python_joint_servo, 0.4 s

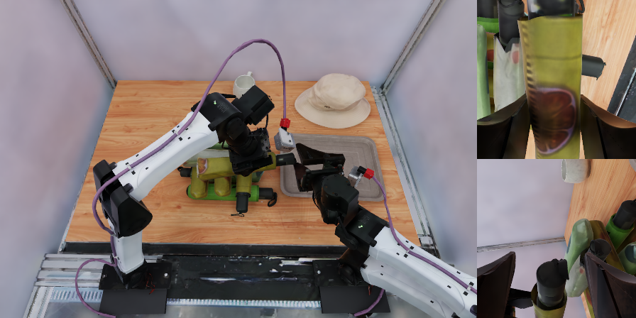R joints 42 39 19 6 36 96, 270 -167 215, 98 7 -20, -19 -5 -98, 71. L joints -51 111 116 -75 10 32, 250 -18 213, 6 -37 -93, -99 -10 -3, 45. Camera -110 -2 859, 51 1 -86, -1 -100 -2
right.servo_j([0.731, 0.686, 0.338, 0.106, 0.636, 1.684])
right.gripper.move(0.071)
left.servo_j([-0.885, 1.939, 2.020, -1.314, 0.180, 0.561])
left.gripper.move(0.045)

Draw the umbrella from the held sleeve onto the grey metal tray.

right.servo_j([0.734, 0.685, 0.363, 0.112, 0.663, 1.691])
right.gripper.move(0.070)
left.servo_j([-0.886, 1.941, 2.069, -1.334, 0.164, 0.557])
left.gripper.move(0.024)
